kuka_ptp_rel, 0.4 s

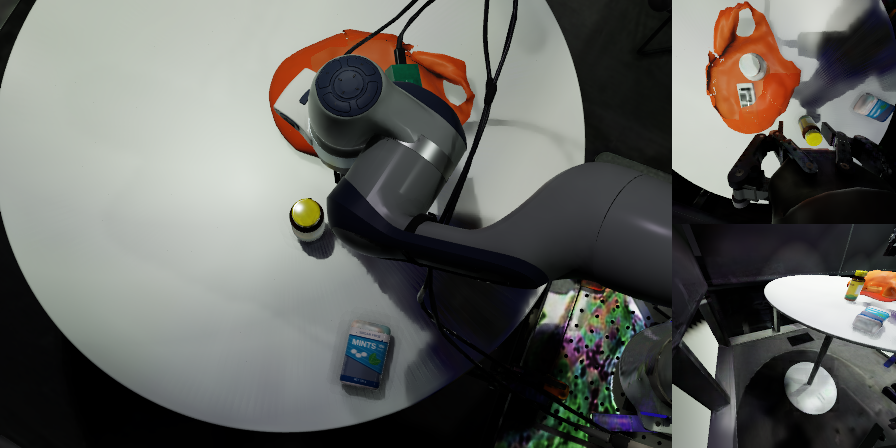R joints -1 6 -9 -118 4 123 -40, 558 -90 162, 1 1 -100, -48 88 1, 68. Camera 451 212 1494, 7 -17 -98, -94 -35 0

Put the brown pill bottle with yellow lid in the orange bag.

PTP_REL {A1 1.72, A2 1.10, A3 1.09, A4 1.29, A5 0.40, A6 -0.13, A7 6.50}
GRIP(75.8)
